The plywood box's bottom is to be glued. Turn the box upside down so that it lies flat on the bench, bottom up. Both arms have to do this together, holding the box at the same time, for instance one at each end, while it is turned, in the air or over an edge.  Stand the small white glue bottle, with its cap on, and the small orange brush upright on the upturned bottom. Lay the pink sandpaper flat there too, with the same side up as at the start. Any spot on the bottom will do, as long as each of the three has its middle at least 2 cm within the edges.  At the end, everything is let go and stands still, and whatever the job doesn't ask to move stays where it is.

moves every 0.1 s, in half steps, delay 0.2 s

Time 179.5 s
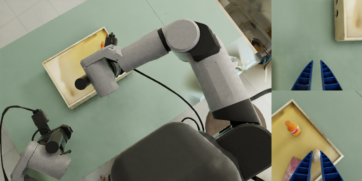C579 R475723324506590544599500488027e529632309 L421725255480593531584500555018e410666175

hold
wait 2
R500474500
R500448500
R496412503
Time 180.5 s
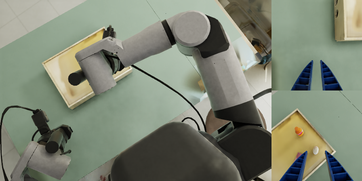C579 R475707324506590543599499488045e531623310 L421725255480593531584500555018e410666175

R496478503
hold
hold
hold
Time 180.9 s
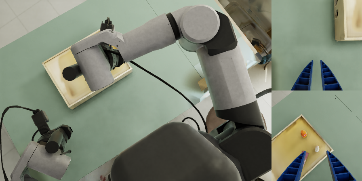C579 R474698324505590543599500488051e532618310 L421725255480593531584500555018e410666175

hold
hold
hold
hold
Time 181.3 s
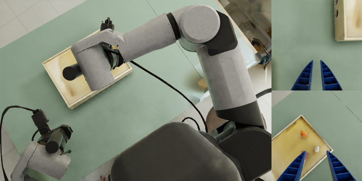C579 R474698324505590543599500488051e532618310 L421725255480593531584500555018e410666175

hold
hold
hold
hold
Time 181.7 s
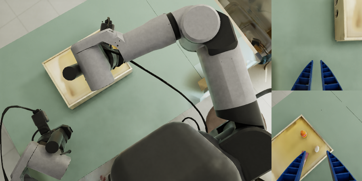C579 R474698324505590543599500488051e532618310 L421725255480593531584500555018e410666175

hold
hold
hold
hold
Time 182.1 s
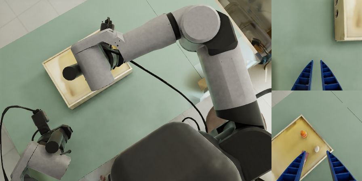C579 R474698324505590543599500488051e532618310 L421725255480593531584500555018e410666175

done
